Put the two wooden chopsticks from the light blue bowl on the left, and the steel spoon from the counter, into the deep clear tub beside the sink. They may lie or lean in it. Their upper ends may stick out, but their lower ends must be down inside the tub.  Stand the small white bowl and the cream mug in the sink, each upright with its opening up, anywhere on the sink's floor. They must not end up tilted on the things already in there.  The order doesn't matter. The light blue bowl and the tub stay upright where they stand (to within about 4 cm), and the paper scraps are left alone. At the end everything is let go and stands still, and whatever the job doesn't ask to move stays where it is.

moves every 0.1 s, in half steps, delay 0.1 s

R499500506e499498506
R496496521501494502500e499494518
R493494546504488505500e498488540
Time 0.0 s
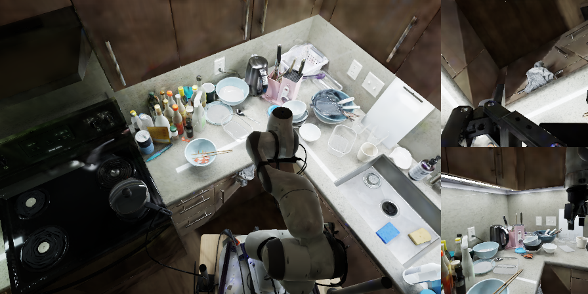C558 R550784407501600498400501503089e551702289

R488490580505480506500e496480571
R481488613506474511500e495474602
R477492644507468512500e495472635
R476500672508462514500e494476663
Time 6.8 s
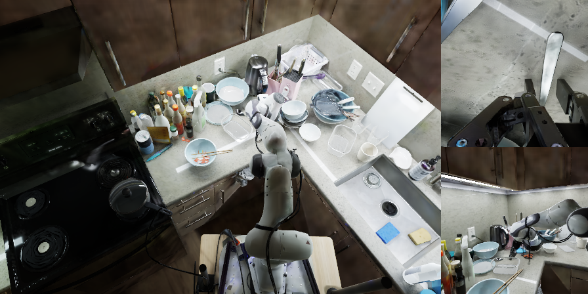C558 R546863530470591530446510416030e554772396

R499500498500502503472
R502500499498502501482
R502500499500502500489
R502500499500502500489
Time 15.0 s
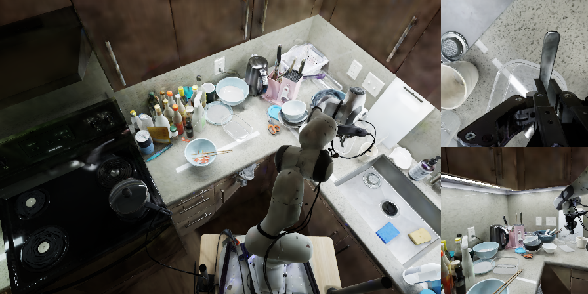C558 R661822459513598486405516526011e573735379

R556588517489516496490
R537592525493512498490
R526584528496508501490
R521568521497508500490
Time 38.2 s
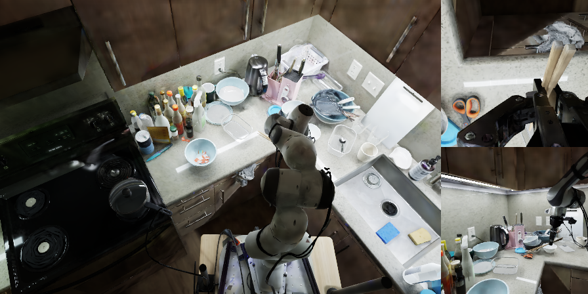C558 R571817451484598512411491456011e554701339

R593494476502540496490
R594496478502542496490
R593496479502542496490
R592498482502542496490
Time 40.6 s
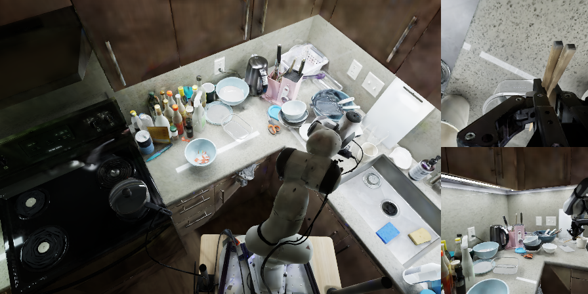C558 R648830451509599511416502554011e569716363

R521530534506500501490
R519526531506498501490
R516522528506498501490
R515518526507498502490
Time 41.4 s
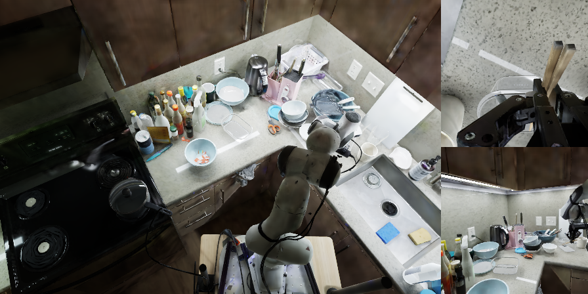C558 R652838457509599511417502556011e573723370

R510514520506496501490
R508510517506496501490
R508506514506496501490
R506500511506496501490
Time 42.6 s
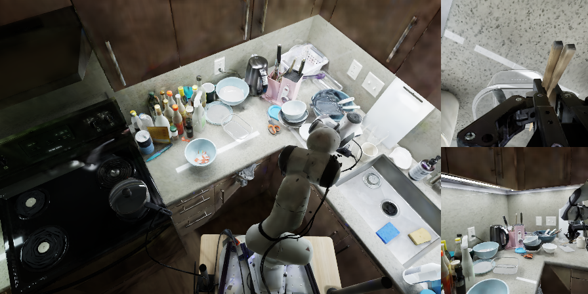C558 R653840460508599514416500554011e574725372

hold
hold
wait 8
R499498498500500500533
R499498498500500500533
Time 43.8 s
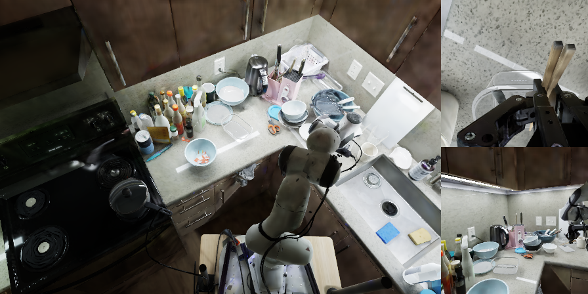C558 R653840460508599514416500554012e574726372

R499498498500500500532
R499498498500500500522
R499498498500500500513
hold
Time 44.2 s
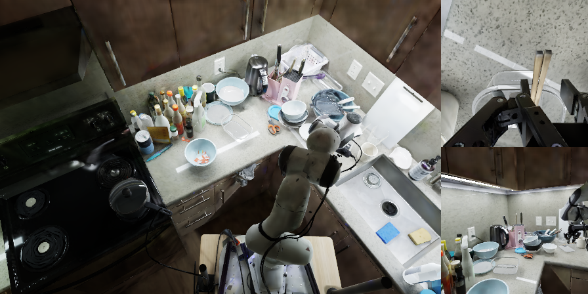C558 R653840460508599514416500554042e574726372

hold
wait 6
R498472501500502500500
R497444502500504500500
R487434510504518505500
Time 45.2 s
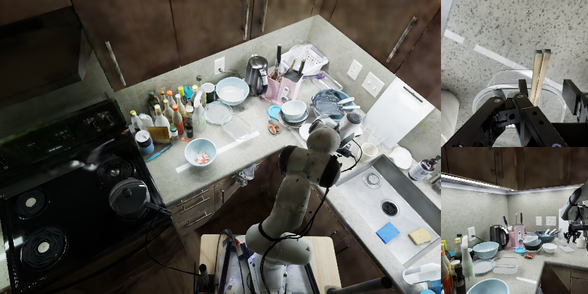C558 R653839460509599514416499554044e574725371

R475434514507532510500
R465454517509544515500
R459476519511550517500
R459494519512552519500
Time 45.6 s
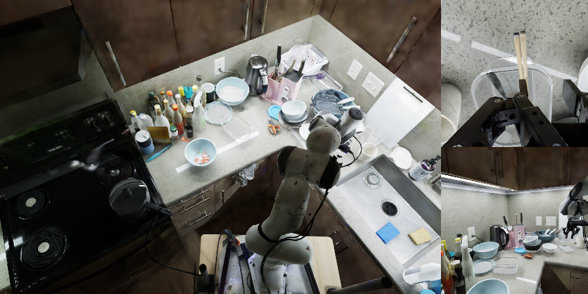C558 R651830464508598519423493564044e572721369

R462502519511554517500
R466504521512554516500
R468504524514554515500
R467504526514554515500
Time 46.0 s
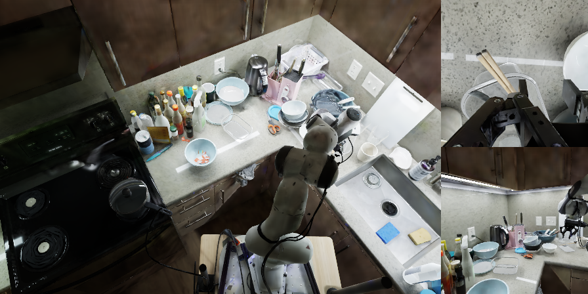C558 R645829467504597525442482580044e569720368

R467502526514554515500
R468502527514554515500
R468502527515554516500
R470504526515554516500
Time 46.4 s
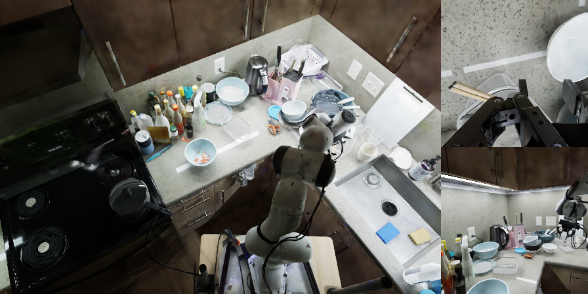C558 R640830472504595531465472589044e567720369

R468506524515554516500
R467510526515554516500
R464514528515554516500
R463526531512552516500
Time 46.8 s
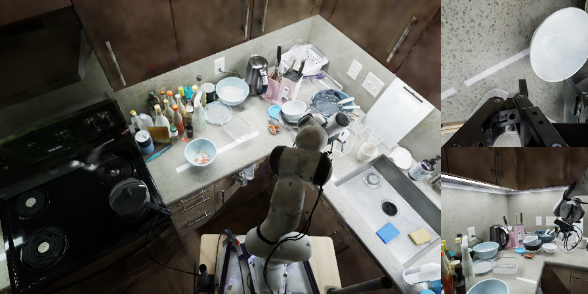C558 R635831476506592538490463592044e564720370

R464534532511546514500
R472538529509538511500
R482544526506528508500
R491544522504520505500
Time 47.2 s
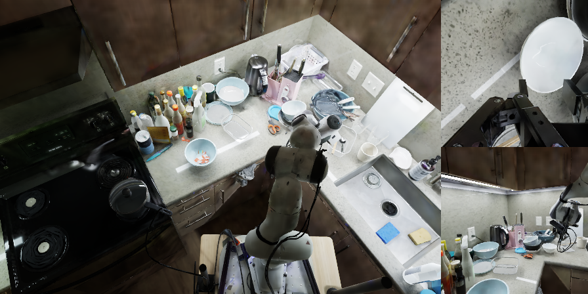C558 R630834479508590542511457590044e561721371

R497540520502514503500
R499536518501510502500
R497532520501508502500
R499528521501508502500
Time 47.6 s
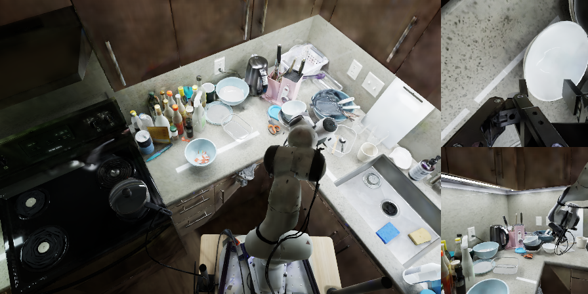C558 R628838479509590542516457589044e561723373

R499528521501508502500
R500528523501508502500
R501522522501506502500
R503518520501506502500
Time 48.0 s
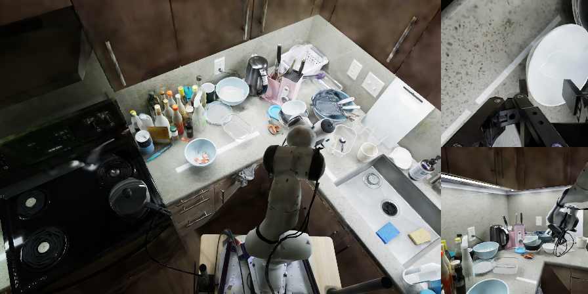C558 R627841480509590542517457588044e560724374

R506514521
R506510521
R506510521
R506510521
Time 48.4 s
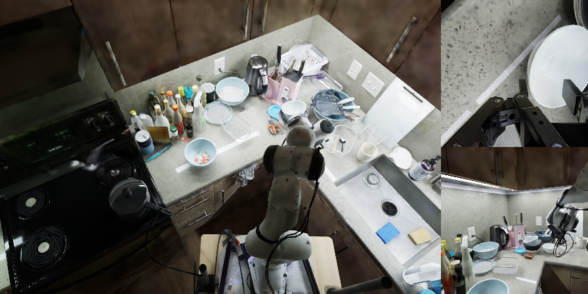C558 R627841480509590542518457588044e560724375

R505510519
R504510515
R505506509
R504502505
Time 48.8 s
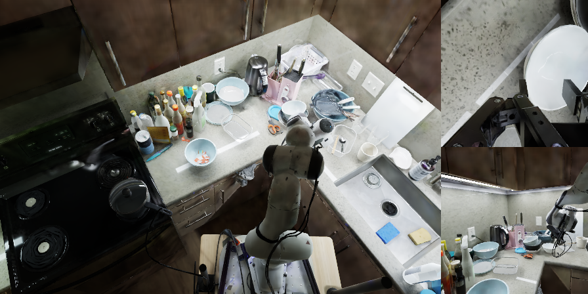C558 R627843482510590543520456588044e561726376

hold
R500496497
R499496496
R498498497
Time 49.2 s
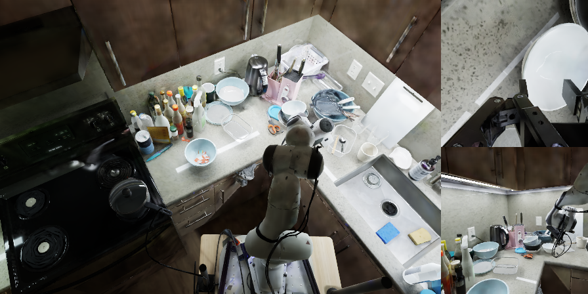C558 R628843483510590543520456588044e561727377

R496498495
R495498496
R495498496
R496498495
R498498497
R498498497
R498498497
R498498497
R498498497
R498498497
R498498497
R496498495
R496500495
R498500497
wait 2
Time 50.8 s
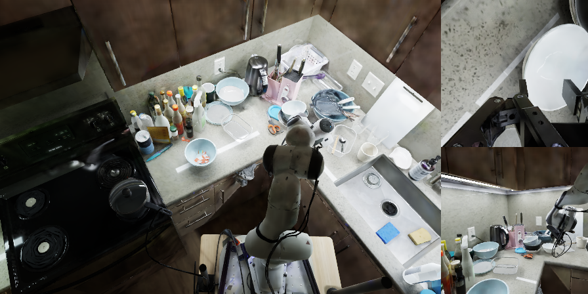C558 R627843482510590543520456588044e561726376

hold
R498518501
R497534500
R498544501
R504538502
R509538505
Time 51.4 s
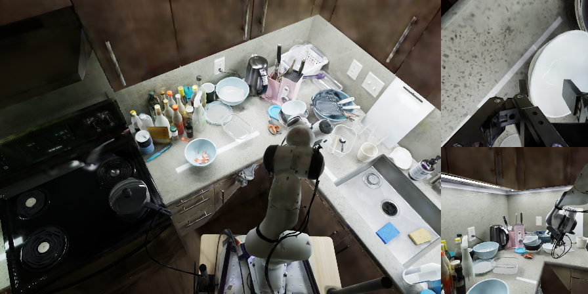C558 R625845482508590542520457588044e561727377

R512536509
R513534510501502494500
R514534512501502494500
R515534513502502493500
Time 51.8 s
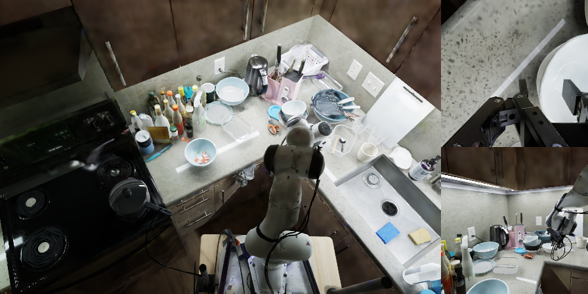C558 R625849481507591542521458588044e562728378

R517532515502502493500
R518532517502502493500
R518526517502502493500
R519520518502502493500
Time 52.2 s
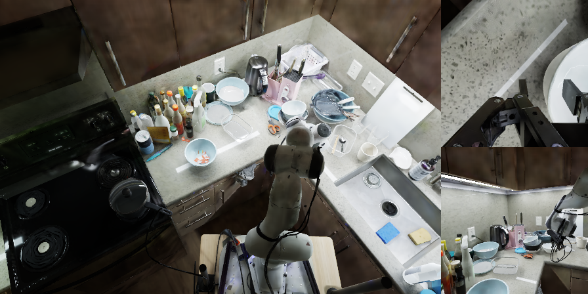C558 R624852480507591542521458588044e562729378

R519516518502502493500
R519512518502502493500
R519512518502502493500
R519512518502502493500
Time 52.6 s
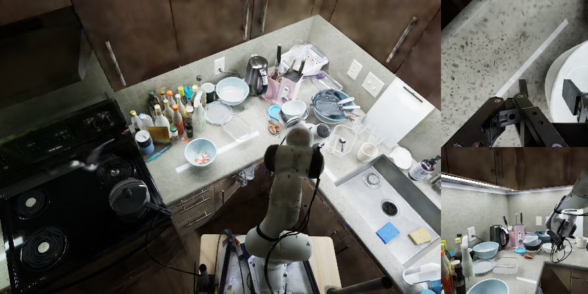C558 R624853481507591542521458588044e562730379

R517514515
R511512511
R508506507
R502500503
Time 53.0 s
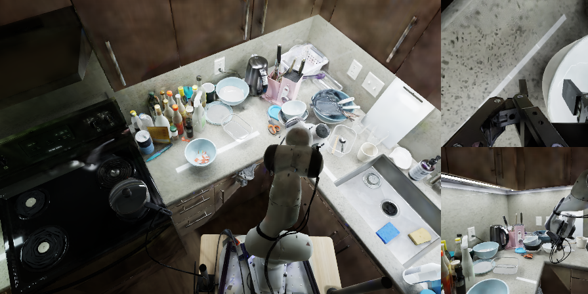C558 R626854482510590542520457588044e563732381

R500496500
R499494498
R498496497
R498496497
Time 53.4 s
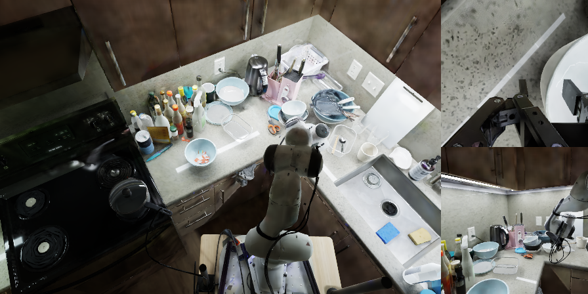C558 R627855483510590543520456588044e563733381

R499496496
R498496497
R498496497
R498496497
R498496497
R498496497
R498496497
R496498495
R498500494
R498502494
R498502494
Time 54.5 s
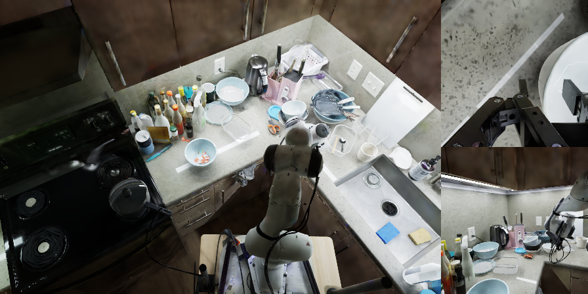C558 R627854483510590543520456587044e563732381

R496500495
R498500497
hold
hold
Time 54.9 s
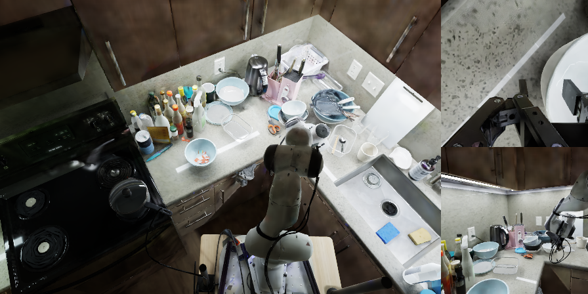C558 R627854483510590543520456588044e563732381

hold
hold
R498500501500498500460
R498500501500498500460
R498500501500500500460
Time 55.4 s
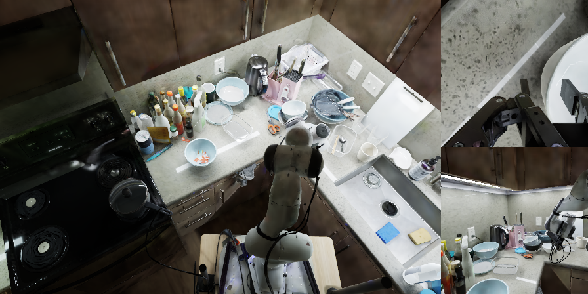C558 R627854483510590543520456588036e563732381

R498500501500500500469
R498500501501500502479
R498500501501500502488
R500502500498500501495
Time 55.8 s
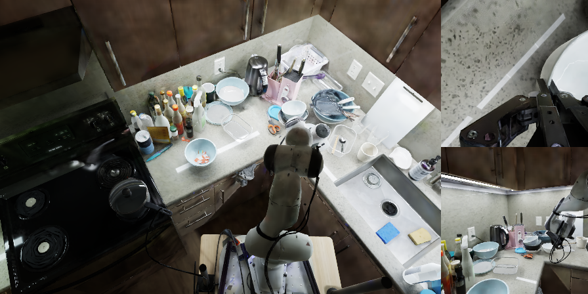C558 R626854483510590543520456588005e563732381

R500502500500500500495
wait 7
R510476490
R518450481
R525422476
R526398475
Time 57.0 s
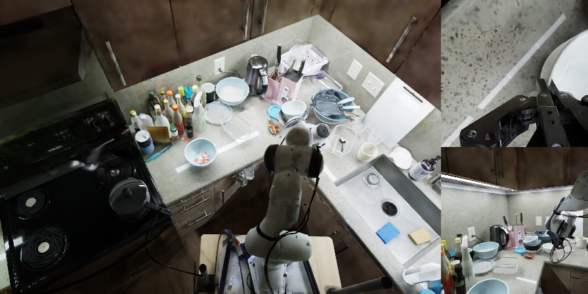C558 R627853482510590543520456588005e563731380

R522384476
R515382476
R510386474
R509390475
